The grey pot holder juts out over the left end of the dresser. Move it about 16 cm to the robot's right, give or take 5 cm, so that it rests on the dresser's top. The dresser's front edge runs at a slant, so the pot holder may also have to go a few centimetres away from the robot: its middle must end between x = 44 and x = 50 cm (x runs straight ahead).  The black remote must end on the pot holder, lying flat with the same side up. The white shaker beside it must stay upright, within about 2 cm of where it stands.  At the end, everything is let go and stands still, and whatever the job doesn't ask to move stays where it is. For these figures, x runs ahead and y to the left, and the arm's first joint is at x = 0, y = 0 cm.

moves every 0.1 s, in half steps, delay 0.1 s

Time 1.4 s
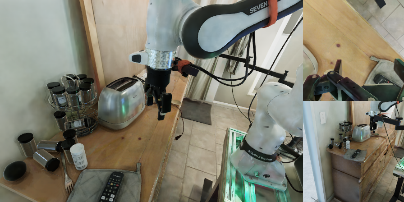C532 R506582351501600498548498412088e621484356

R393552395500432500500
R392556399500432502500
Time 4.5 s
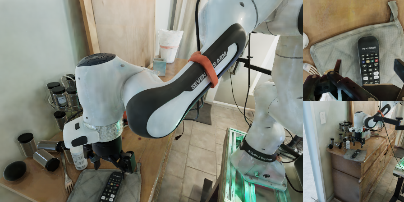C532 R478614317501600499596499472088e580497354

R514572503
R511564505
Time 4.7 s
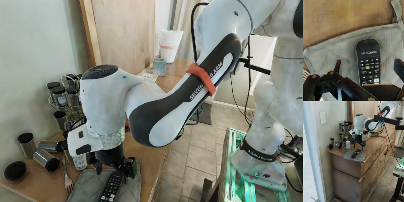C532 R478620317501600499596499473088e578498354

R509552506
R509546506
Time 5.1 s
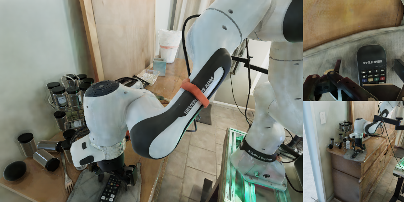C532 R478626317501600499596499473088e575500354

R525534508
R532534514
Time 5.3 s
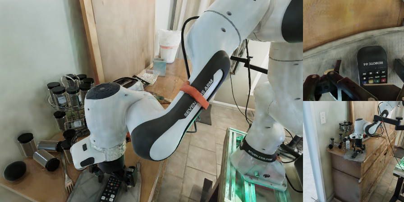C532 R478627317500600499596499473088e574500354

R546532533
R557530553503506497500
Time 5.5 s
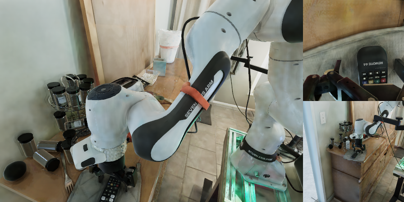C532 R478627317499600499596500473088e575500354

R571530581503506497500
R584532604503506495500
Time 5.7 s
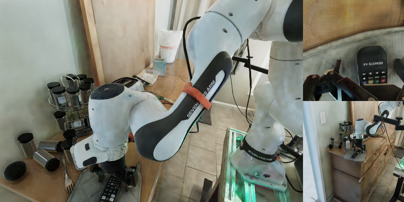C532 R479627317498600499596501472088e576499354

R584532606502504492500
R588534615502502492500
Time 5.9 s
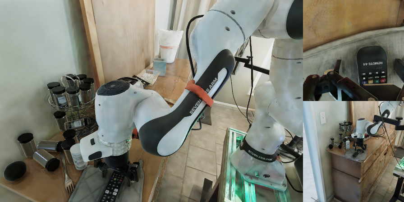C532 R481627324498600499596502471088e579497356

R588536615500502492500
R583536608500502492500
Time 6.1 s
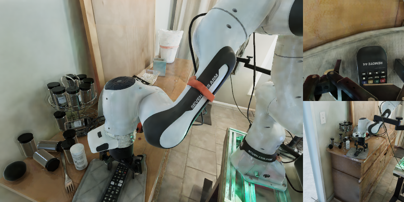C532 R484627330498600500596502471088e581496357

R581536611500502492500
R575536608500502492500
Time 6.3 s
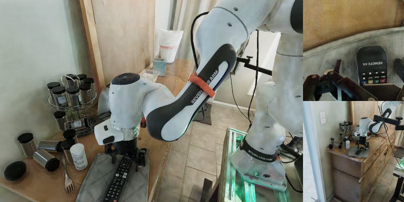C532 R486627337498600500596502471088e583494359

R569536592499502494500
R562536585497502493500
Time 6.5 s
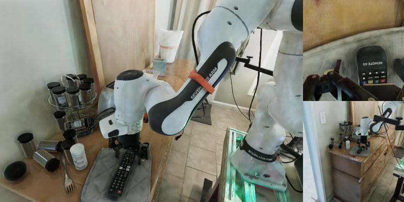C532 R487627342498600500596502471088e585494360

R557536573497502493500
R552536566497502493500
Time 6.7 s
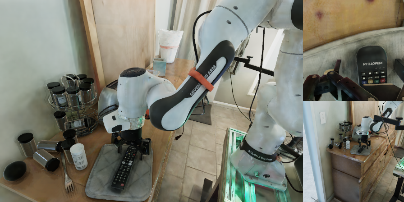C532 R488627346498600500596502471088e586493361

R548536559497502493500
R546534548497502493500
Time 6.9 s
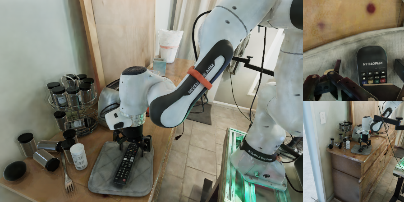C532 R489627350498600500596502471088e587493362

R543534543497502493500
R542532541499502494500
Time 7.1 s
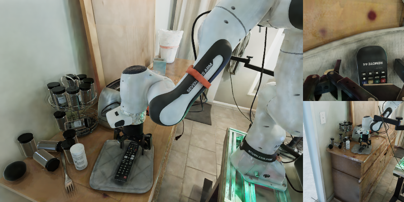C532 R489627352498600500596502472088e587493362

R539532542499502494500
R537532542497502493500
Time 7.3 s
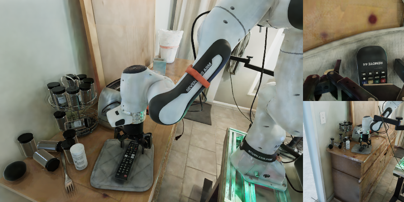C532 R489627353498600500596502472088e587493362

R537532544497502493500
R537532542497502493500
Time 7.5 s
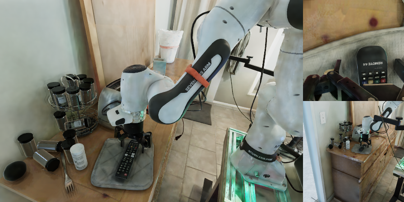C532 R489627355498600500596502472088e587493363

R537532535497502493500
R537532527497504493500
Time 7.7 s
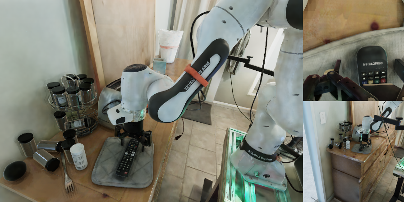C532 R489627356498600500596502472088e587493363

R538532523497504493500
R538532521497504493500
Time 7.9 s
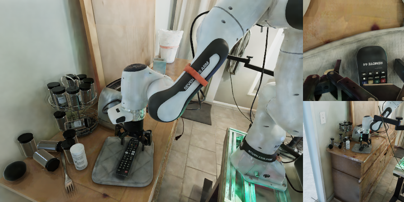C532 R489627357498600500596502472088e587493363

R537530519497502493500
R537530519497502493500
R537530519497502493500
R537530519497502493500
R518512510499502498500
R500494502500500500500
R500460502
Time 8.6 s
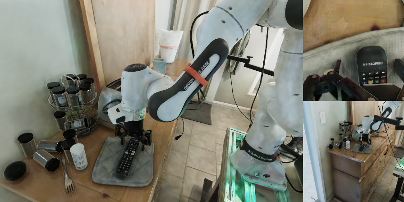C532 R489627357498600501596502472088e587493363

R501426502
R508398502
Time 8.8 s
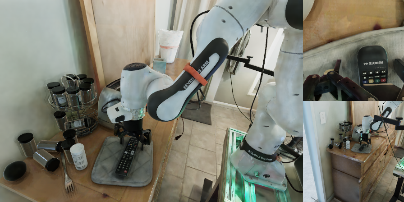C532 R487625357497600501596503472088e588492363

R516380500
R521390497
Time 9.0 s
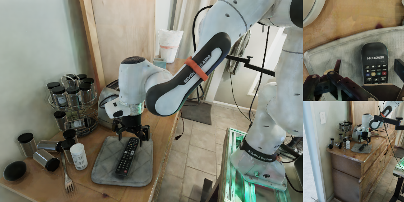C532 R486618357497600502596503473088e591491362

R524408495
R526442494497502495500
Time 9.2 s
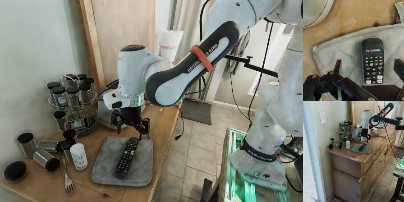C532 R486610358496600502596504473088e594489361

R526470494495502495500
R524486493495502495500
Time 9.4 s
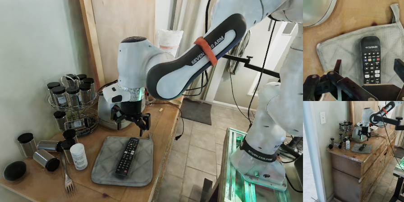C532 R486607358496600503596504473088e596488361

R524494495495502495500
R522494495495502495500
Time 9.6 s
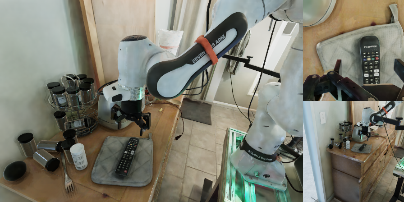C532 R486607357497600503596504473088e596488361

R522494495495504495500
R519492496
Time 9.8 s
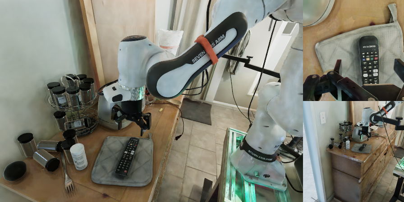C532 R488607357498600501596502472088e597488361

R515492499
R510494502
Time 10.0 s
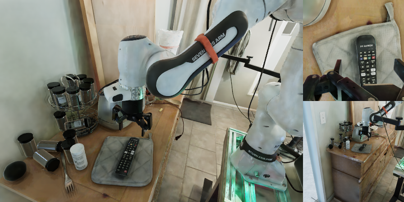C532 R488606357499600501596501472088e597488361

R508498502
R506502501
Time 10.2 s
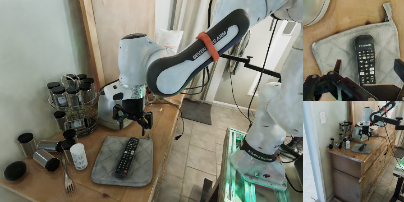C532 R489606357499600500596501471088e598488360

R504504501
hold
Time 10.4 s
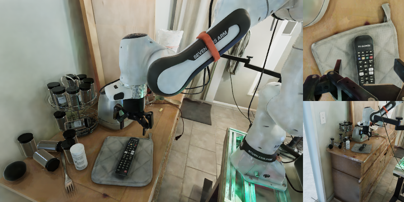C532 R489606357499600500596501471088e598488360

hold
hold
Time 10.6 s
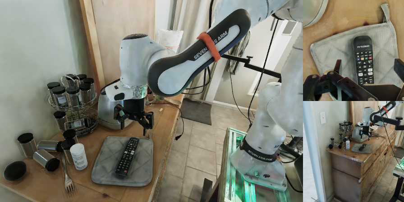C532 R490606357499600500596501471088e598488360

R496500499
R496500499
R496500499
R496500501
R496500501
R496500501
R496500501
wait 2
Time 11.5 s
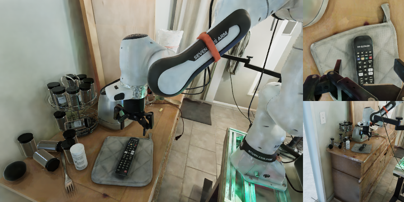C532 R489606357499600500596501471088e598488360

hold
hold
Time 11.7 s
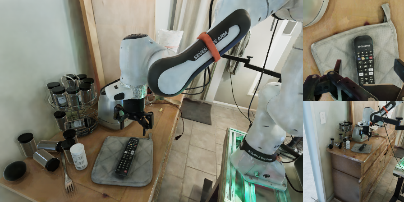C532 R489606357499600500596501471088e598488360

hold
hold
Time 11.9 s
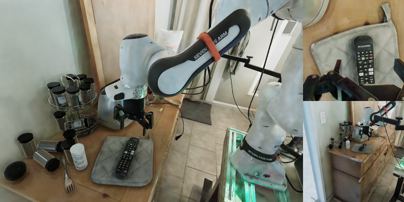C532 R489606357499600500596501471088e598488360

hold
hold
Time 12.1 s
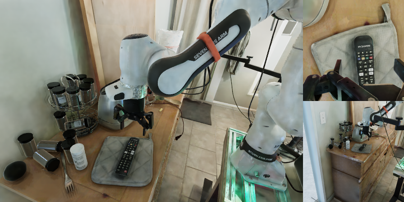C532 R489606357499600500596501471088e598488360

hold
hold
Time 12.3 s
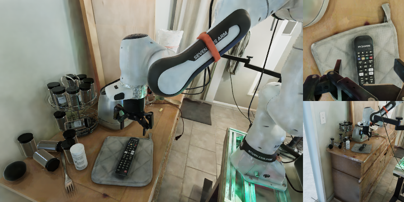C532 R489606357499600500596501471088e598488360

hold
hold
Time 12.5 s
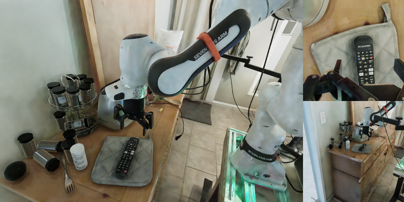C532 R489606357499600500596501471088e598488360

hold
hold
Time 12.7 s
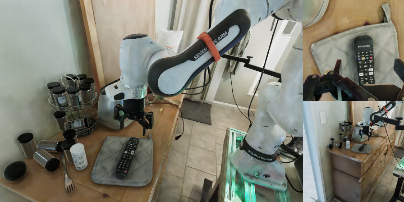C532 R489606357499600500596501471088e598488360

done
